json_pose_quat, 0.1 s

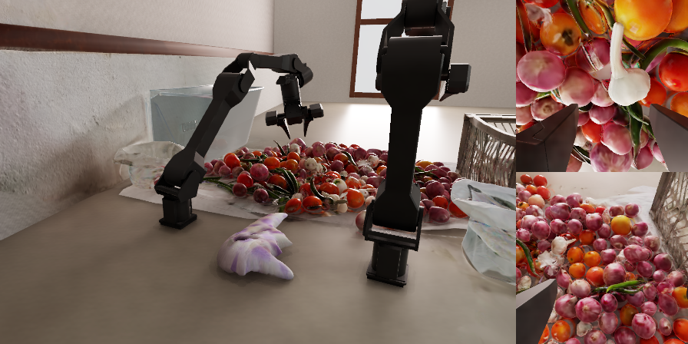R 354 -234 279, 77 -2 -63, -2 -100 1, 86. L 511 131 126, 29 -7 -95, -36 91 -18, 47. Camera -566 -258 354, 85 42 -30, 45 -90 0
{"right": {"position": [0.354, -0.234, 0.279], "rotation": [0.008, 0.904, -0.006, 0.427], "gripper": 0.086}, "left": {"position": [0.511, 0.131, 0.126], "rotation": [0.139, -0.197, 0.968, -0.064], "gripper": 0.047}}

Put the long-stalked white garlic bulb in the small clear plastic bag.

{"left": {"position": [0.518, 0.129, 0.111], "rotation": [0.143, -0.178, 0.972, -0.053], "gripper": 0.048}}
